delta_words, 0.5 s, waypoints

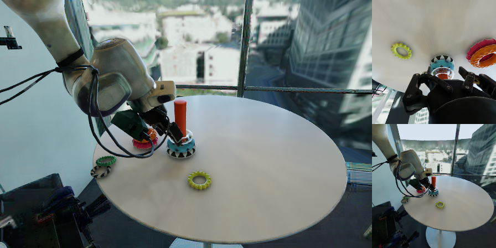R -60 352 556, 30 91 29, -69 0 73, 88. Camera 420, -1 47 88, 100 3 0

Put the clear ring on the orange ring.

R right 20 down 16 away 16 tipaway 0
